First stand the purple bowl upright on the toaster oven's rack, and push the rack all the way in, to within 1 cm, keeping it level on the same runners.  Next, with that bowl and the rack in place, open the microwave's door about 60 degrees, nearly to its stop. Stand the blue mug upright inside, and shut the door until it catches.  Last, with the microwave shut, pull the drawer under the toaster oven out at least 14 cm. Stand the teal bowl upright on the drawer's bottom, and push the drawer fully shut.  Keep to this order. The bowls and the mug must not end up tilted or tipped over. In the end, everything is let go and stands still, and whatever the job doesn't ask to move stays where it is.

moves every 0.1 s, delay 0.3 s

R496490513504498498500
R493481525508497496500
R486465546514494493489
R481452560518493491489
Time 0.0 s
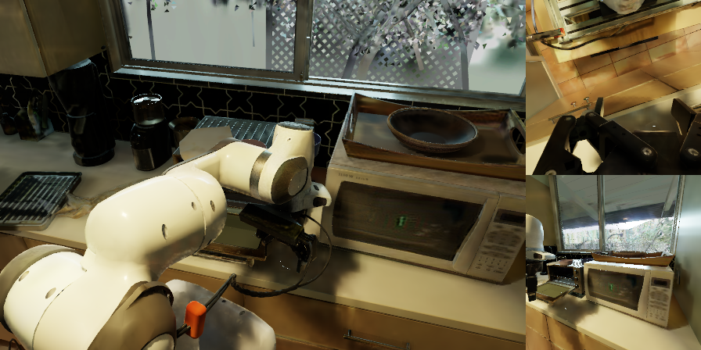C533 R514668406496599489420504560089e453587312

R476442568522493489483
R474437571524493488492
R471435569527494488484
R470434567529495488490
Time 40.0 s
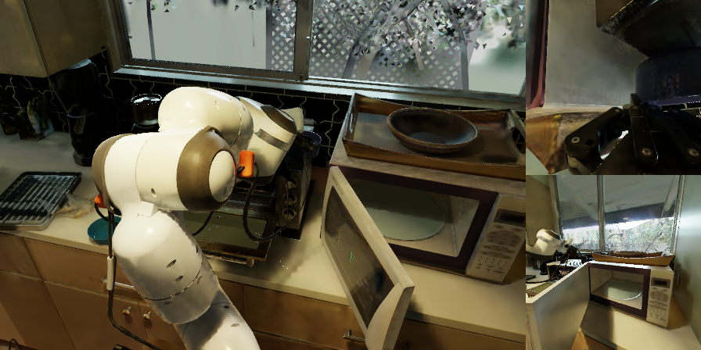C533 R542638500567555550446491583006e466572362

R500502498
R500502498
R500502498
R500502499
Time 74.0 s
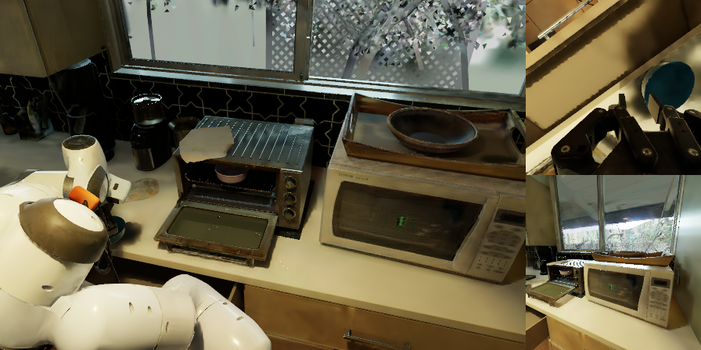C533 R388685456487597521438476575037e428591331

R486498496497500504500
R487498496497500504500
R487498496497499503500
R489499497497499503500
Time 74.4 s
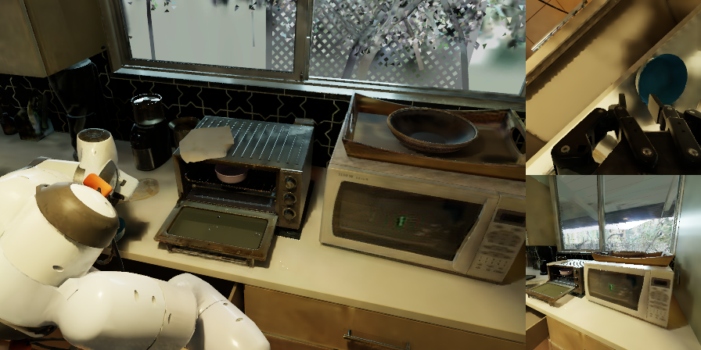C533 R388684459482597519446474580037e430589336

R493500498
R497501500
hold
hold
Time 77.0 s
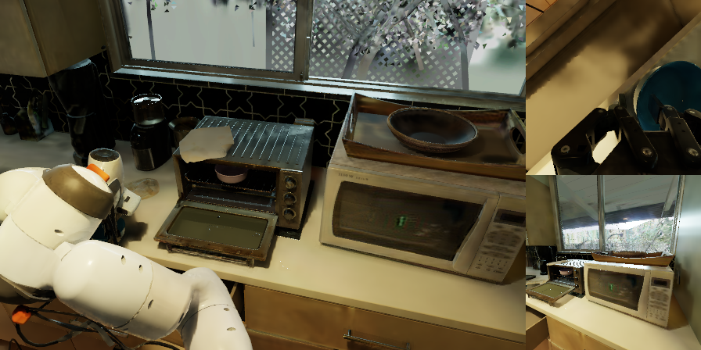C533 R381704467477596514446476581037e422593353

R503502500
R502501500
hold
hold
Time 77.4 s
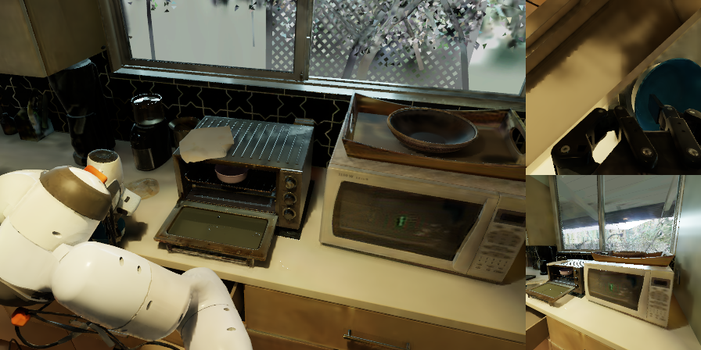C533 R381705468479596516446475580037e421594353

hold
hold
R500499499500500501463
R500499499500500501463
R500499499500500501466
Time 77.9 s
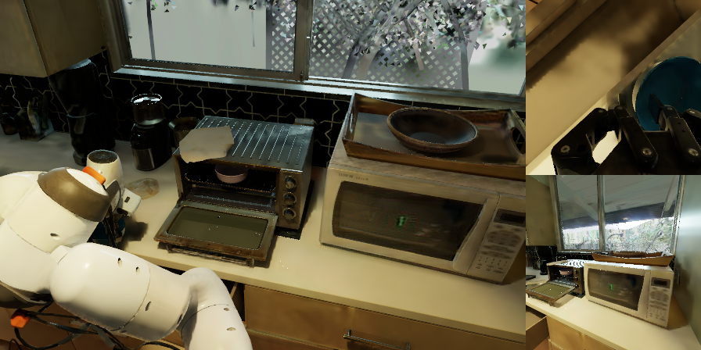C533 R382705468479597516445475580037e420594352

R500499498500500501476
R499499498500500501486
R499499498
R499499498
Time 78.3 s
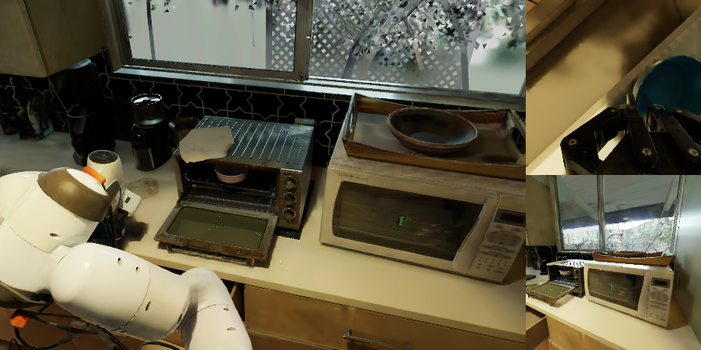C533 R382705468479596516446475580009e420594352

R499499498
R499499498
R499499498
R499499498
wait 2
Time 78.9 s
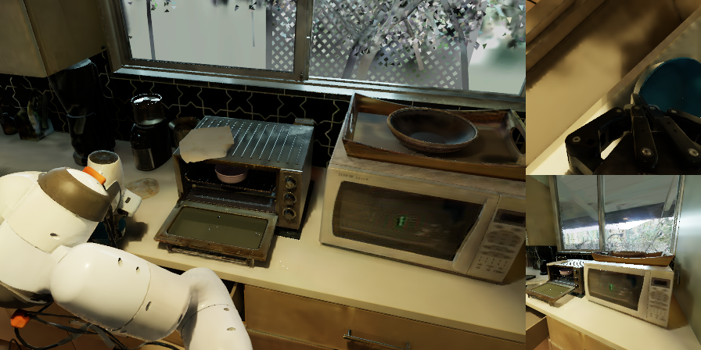C533 R382705468479596517446474580003e420594352

R499487496499499499497
R498474491498499498497
R495468469492494493497
R492468447486491489497
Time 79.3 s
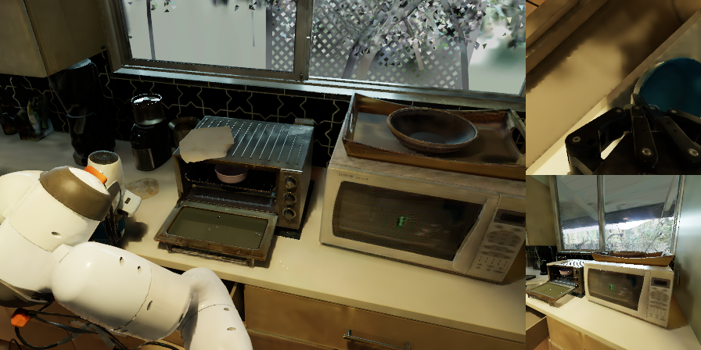C533 R381705468478596516446474580003e421593352

R490478434482489486497
R490486432482489485497
R493499448487493488497
R498508465491496490497
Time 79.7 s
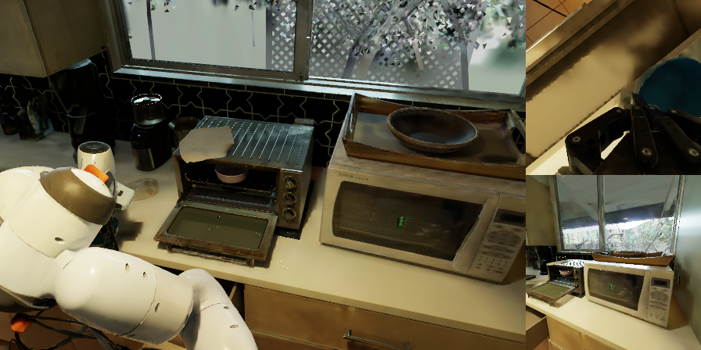C533 R380697459482598508439482577003e424591347

R502508482495499493497
R505506493497501494497
R507503498498502495497
R507501500499502495497
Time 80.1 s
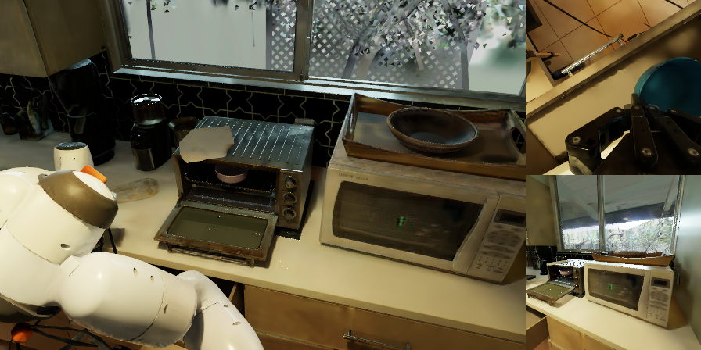C533 R376697443490599495430497572003e427589343

R506501500499502495497
R506500500499502495497
R504500501499502496497
R502499502500501497497
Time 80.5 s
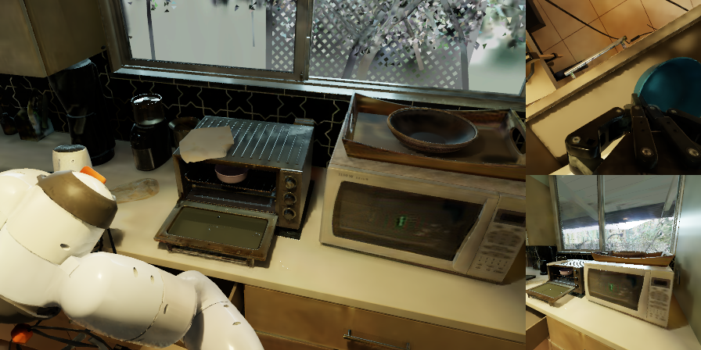C533 R376698442491599494430498571003e427589343

R500499504
R499499504
R499500503
R500501502
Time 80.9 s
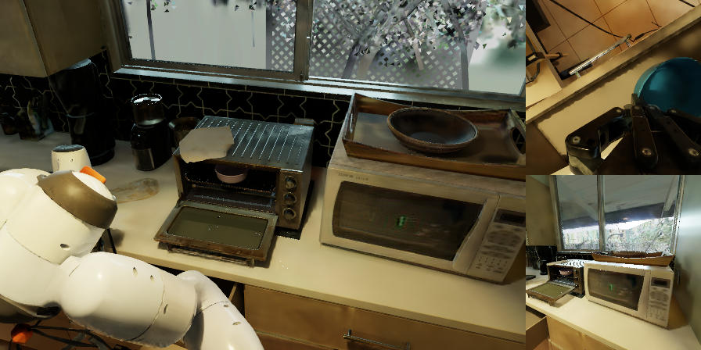C533 R377698441493600493431501572003e427589343

hold
hold
hold
hold
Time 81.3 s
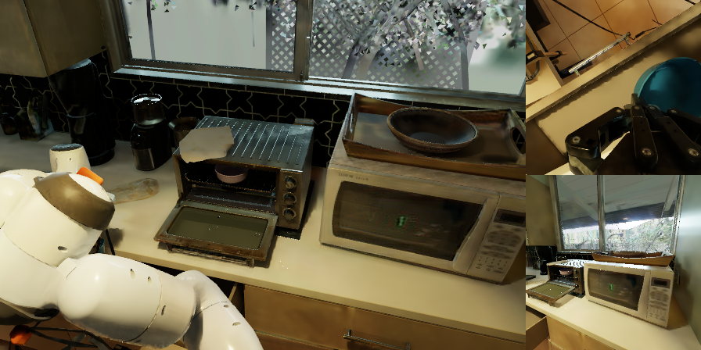C533 R377698442495600493431501572003e426590343

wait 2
R499513499
R498528499
R498543500
R498552502
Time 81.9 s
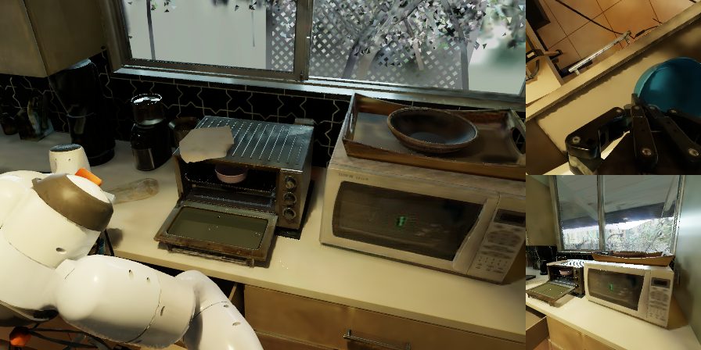C533 R378699442495600494431501572003e425591343

R500556505
R503557507
R505557513
R506556519503499501497
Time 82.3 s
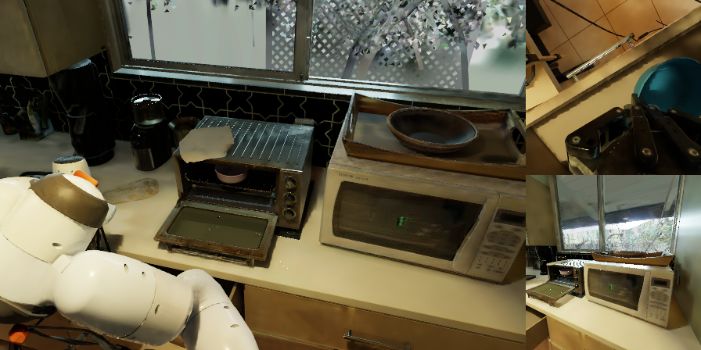C533 R376709440495599491432504573003e422593346

R505556519503499501497
R502556518503499501497e472538515
R498556514504499501497e473539512
R497557512504498500497
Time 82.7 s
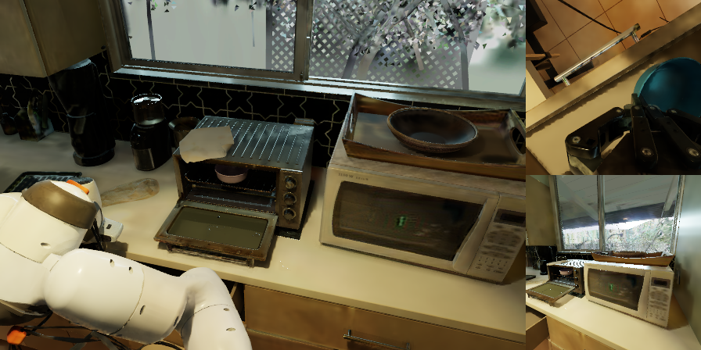C533 R378726442495599490432504573003e415600351

R496550510505498500497
R497542510505498500497
R497531511505498501497
R496523511505498501497
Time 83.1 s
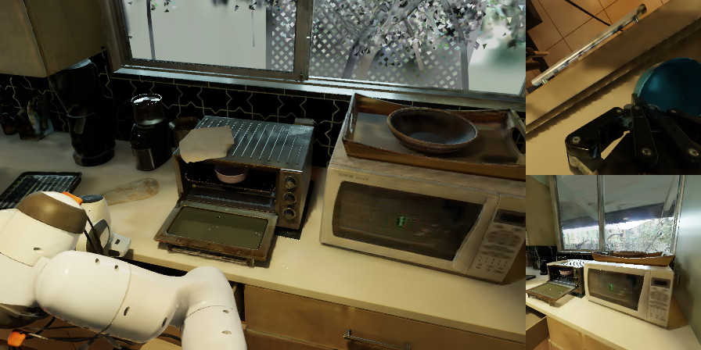C533 R379743443495599489432505574003e408610356

R496513510504499502497
R495505510504499502497
R496500509504499502497
R496498508504499502497
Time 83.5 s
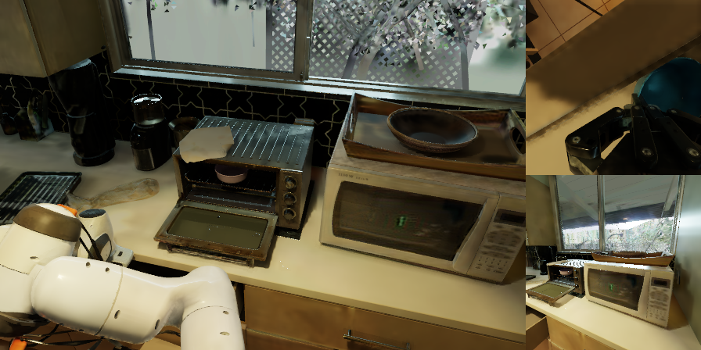C533 R379754443497599489432505573003e404617358

R497498507504499502522
R497498507504499502522
R498498506504499501520
R499499503502499501511
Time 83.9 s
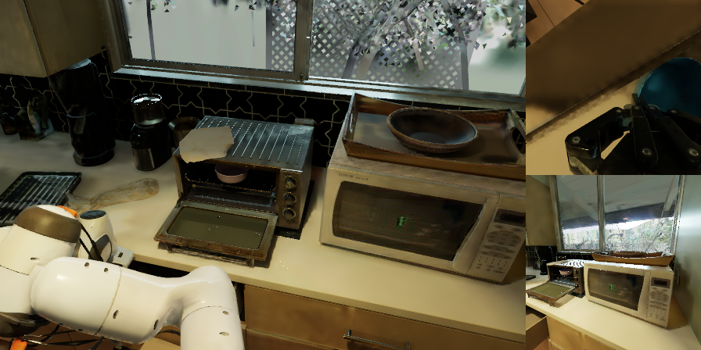C533 R379755444496599490432505573004e403618358

hold
hold
hold
hold
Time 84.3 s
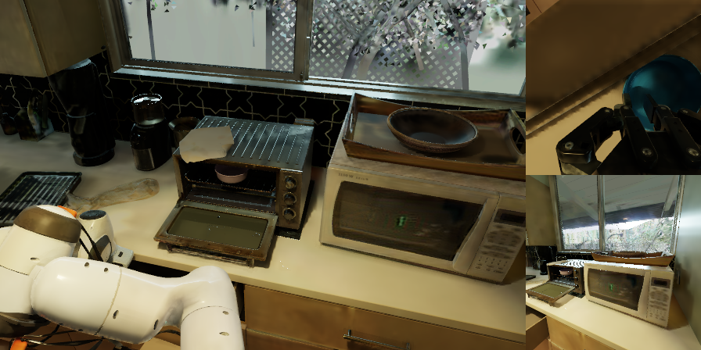C533 R378755446495600493432502573025e403618358

hold
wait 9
R500485499
R500472499
R500455498
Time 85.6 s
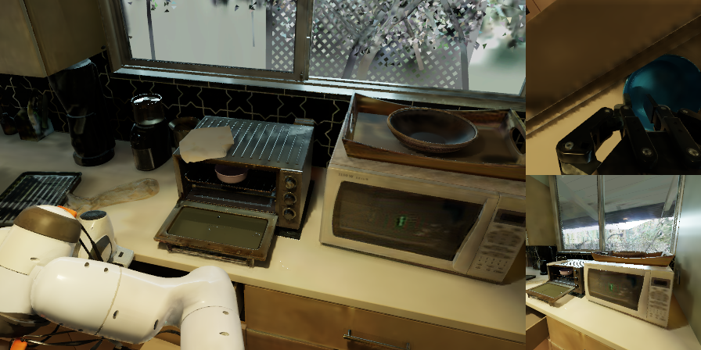C533 R378755446495600493431502573025e404618358

R500442494
R500428488
R500419482497501500500
R500414476498501499500e537450466
R500413471499500498500e540453460
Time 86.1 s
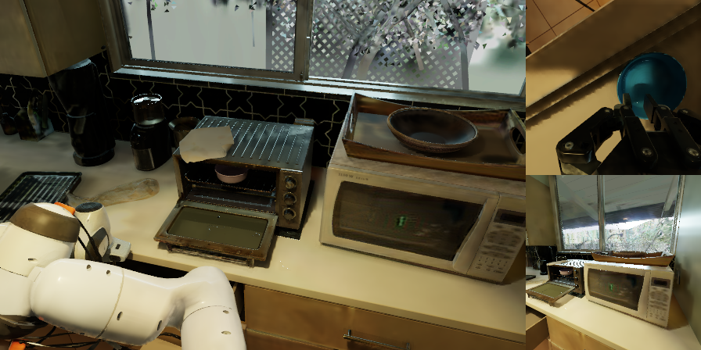C533 R377745448495600496430499572025e406613354

R498428459508494492493
R497444450516488487493
R495468444524484482489
R495484446531482479495
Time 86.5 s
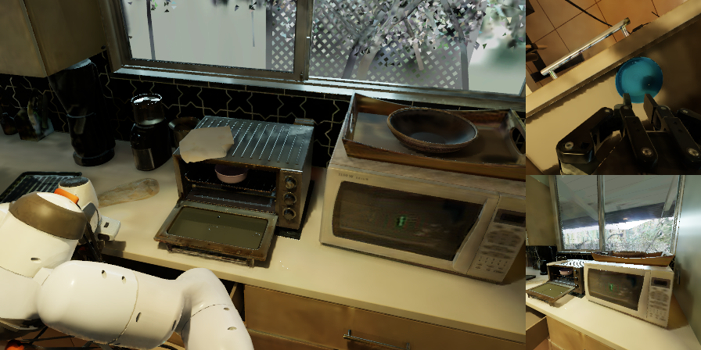C533 R375720444495600499429497570024e415602344

R498493455536481478490
R501494465540481477494
R501498473541481477490
R498502477542481478495
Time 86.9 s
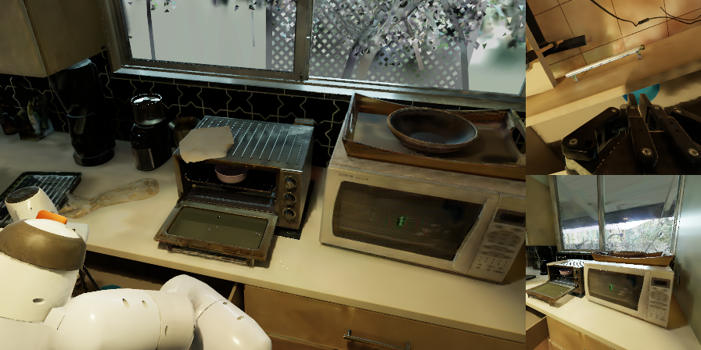C533 R370710425506599516417496555012e426600322

R499524491534486484495
R501542505526491489500
R505552522518497493500
R505556532511500496500
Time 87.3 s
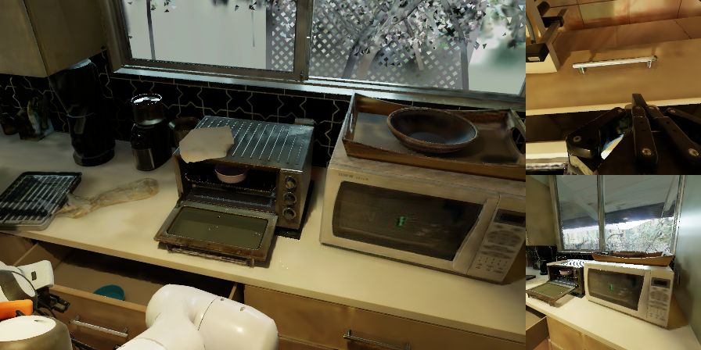C533 R369713409516586548406498534001e433615297

R504540541506502499500
R501524546503502500500
R498510540
R496503532
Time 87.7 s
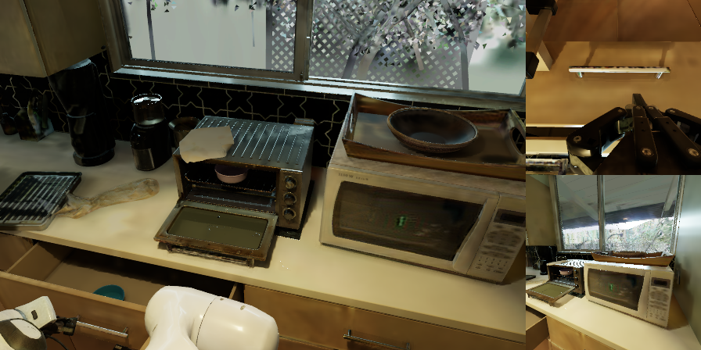C533 R372729410519575563404501528000e433632290

R495502523
R495503517
R496503517
R497504519
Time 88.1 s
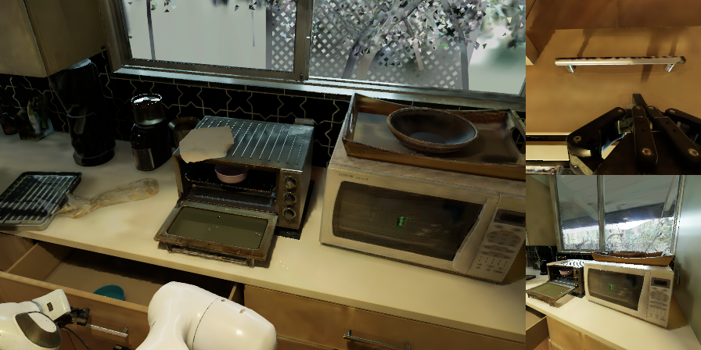C533 R374732422520573565405500530000e426636294

R500503527
R503503536
R507502548
R510502556
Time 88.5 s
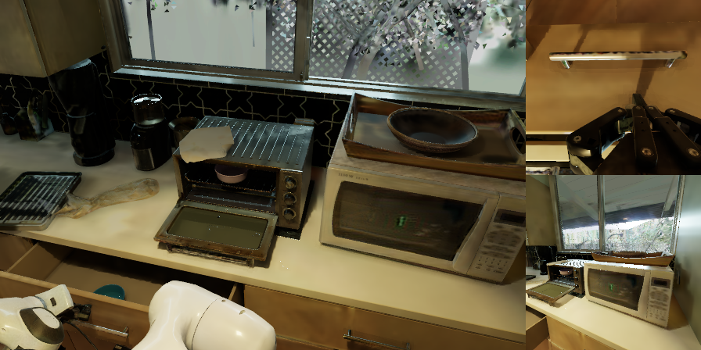C533 R374732425519574565404499529000e423636296

R512502564
R513502568
R513502568
R512502565
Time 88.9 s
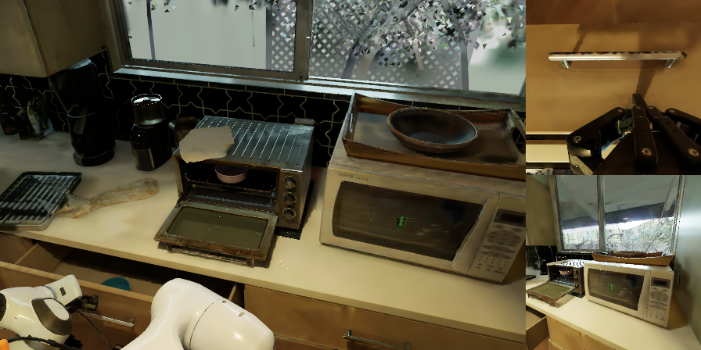C533 R376732434519573565404499529000e418636302

R509502554
R506502543
R502503531
R499503523
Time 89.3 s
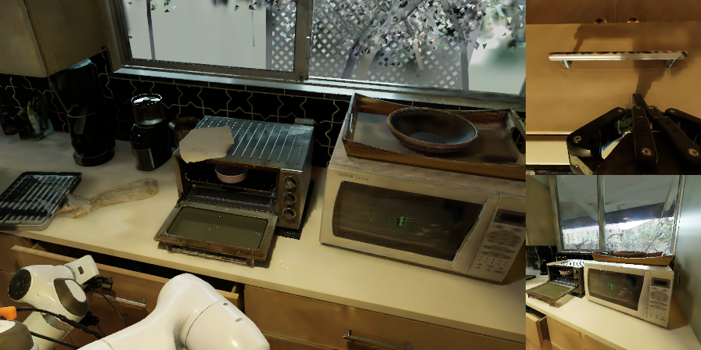C533 R381732452520573565404500529000e409635314

R497504516
R496504514
R496503514
R497503516
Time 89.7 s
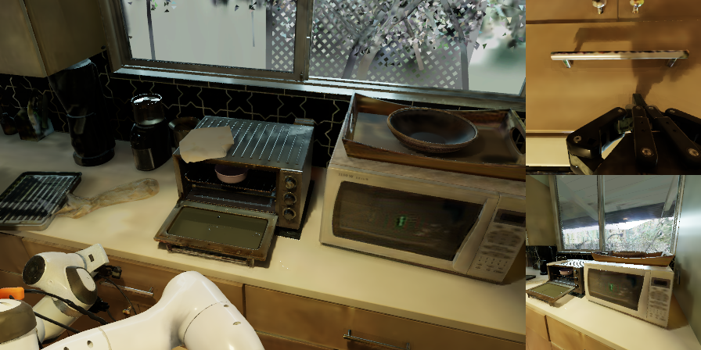C533 R384732461521573565405500530000e405635322

R497502515
R497502513
R496502511
R497502511
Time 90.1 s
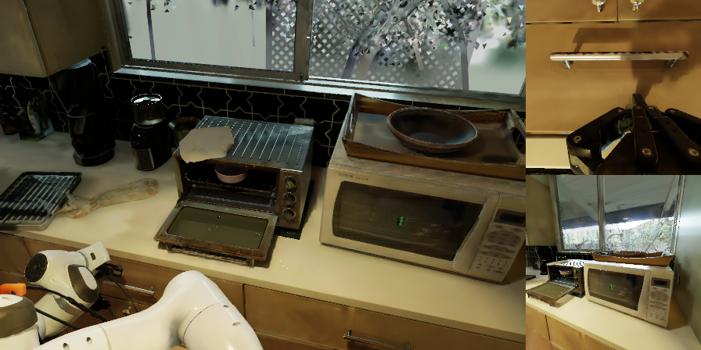C533 R384732462520573565404500530000e404635323

R497502511
R497502511
R498501511
R499500511
R501499510
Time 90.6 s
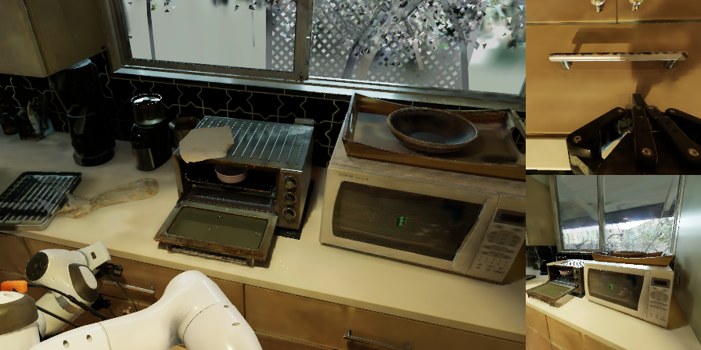C533 R384733463520574565404500529000e404634325

R502498510
R502498510
R503497510
R503497510
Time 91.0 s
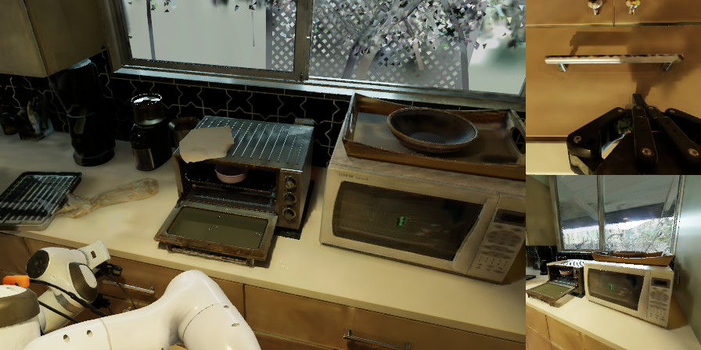C533 R383733463519575563404500529000e404633326

R503497510
R503497510
R503497510
R503497510
R499493496
R495489482
R492481468502500499514
R489475455502500499514
R492474450501501499530
R497475452500502498521
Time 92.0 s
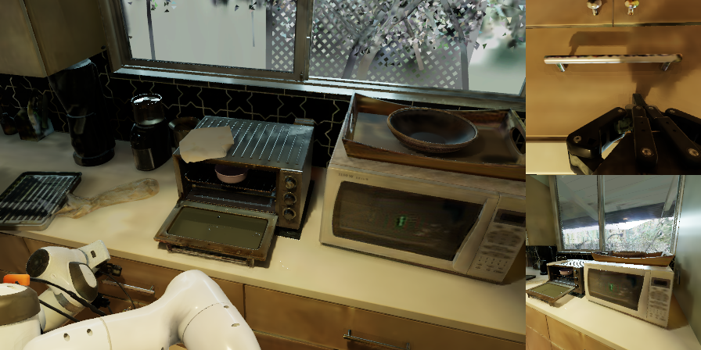C533 R382733463518575564404499529001e404632325

R502476459500503498538
R505477466500503497530
R506478468500503498540
R505478468500503498531
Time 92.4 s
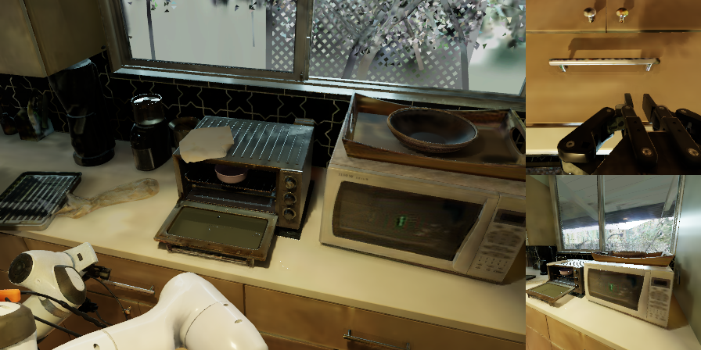C533 R377726454516575565404498527026e409631316

R505479467500503498539
R504479466499503498530
R506485471499503498520
R507490476499503498511
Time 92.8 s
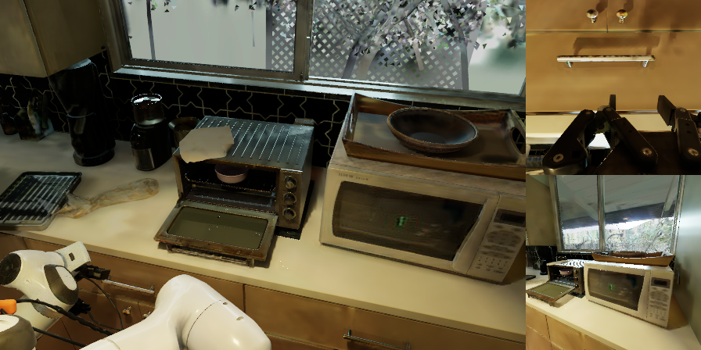C533 R376720449516574565404498527064e413629310

R509495481499503498500
R510498483499504499500
R509498483499504499500
R508498483499503499500
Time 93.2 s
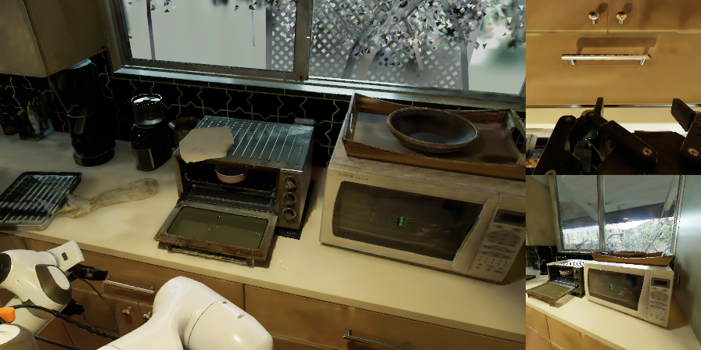C533 R375716446516574565404498526088e416628307

R506498484
R504498488
R502499493
R501500498
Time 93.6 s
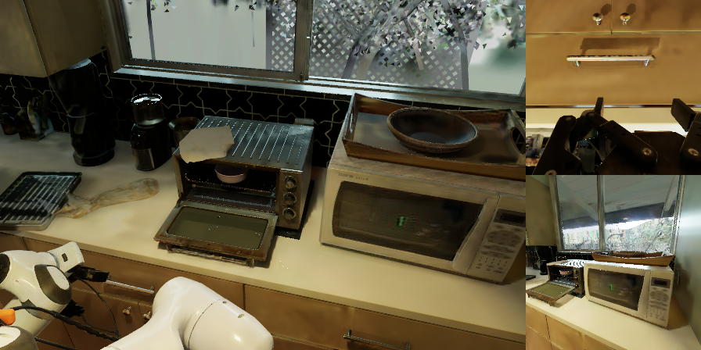C533 R376716444519574565404499528088e417628305

hold
R499500503
R499501503
R498501502
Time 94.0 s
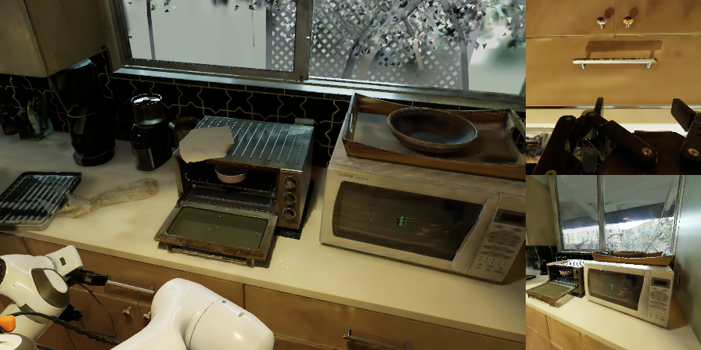C533 R377715441519574565404500529088e419628303

R498501502
R498501502
R498501502
R497501501
R497501501
R497501501
R498501500
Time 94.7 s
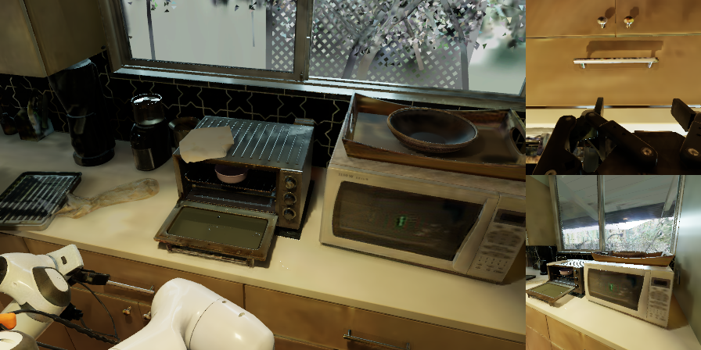C533 R378715441519574564404499530088e419627303

hold
hold
hold
hold
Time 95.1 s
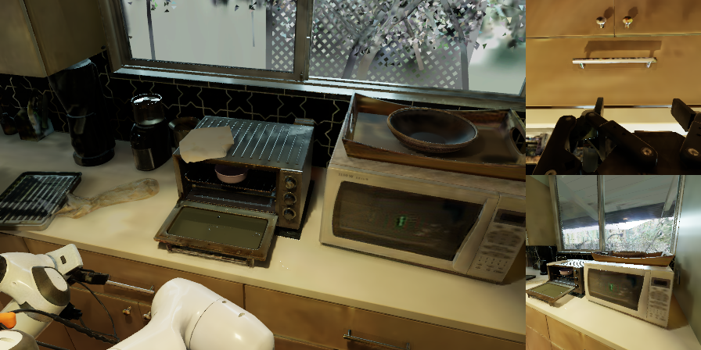C533 R377715441519574564404499529088e419627304

hold
hold
hold
hold
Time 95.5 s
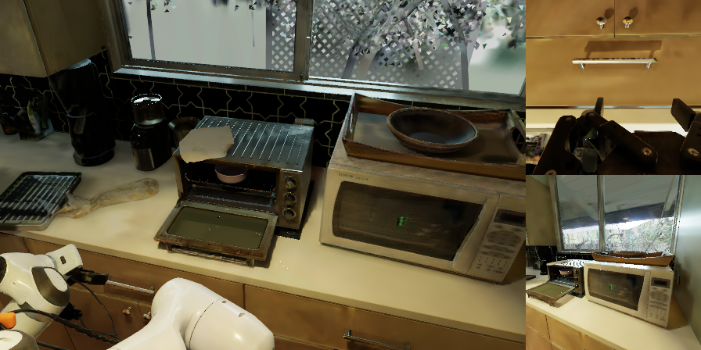C533 R377715441519574564404500529088e419627304

hold
hold
hold
hold
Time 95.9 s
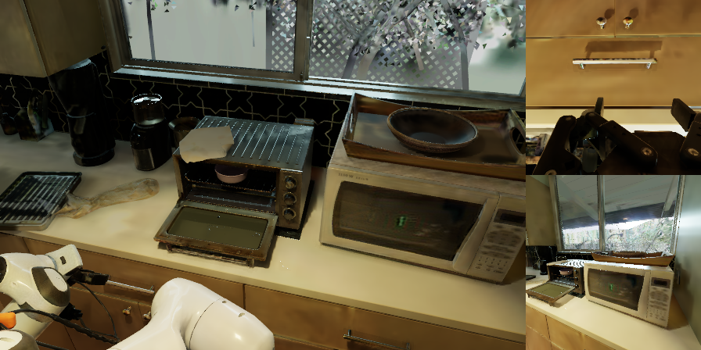C533 R377715441519574564404500529088e419627304

hold
hold
hold
hold
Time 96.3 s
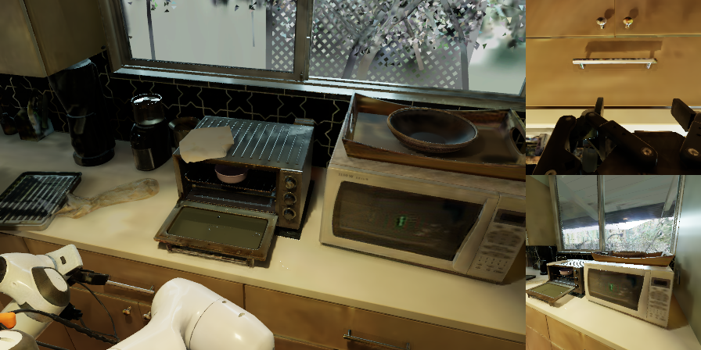C533 R377715441519574564404500529088e419627304

done
